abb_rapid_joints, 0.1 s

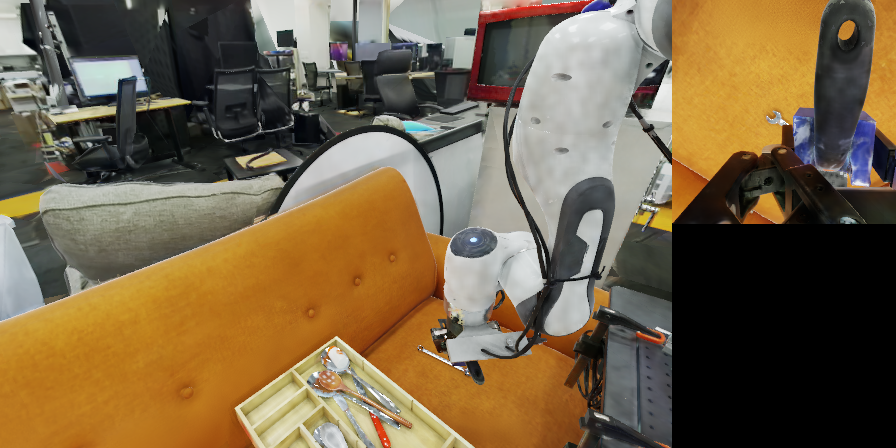R joints 21 45 -15 -137 -31 177 94, 417 24 213, -3 -23 -97, 81 57 -16, 53. Camera 324 582 836, 54 -68 -49, -80 -61 -4
MoveAbsJ [21.3,44.7,-14.8,-137.0,-30.7,176.8,93.7], vmax, fine, tool0;
g_MoveTo 53.0;

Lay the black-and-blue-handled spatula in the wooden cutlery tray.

MoveAbsJ [28.8,43.6,-17.9,-136.3,-36.0,177.4,89.8], vmax, fine, tool0;
g_MoveTo 13.8;
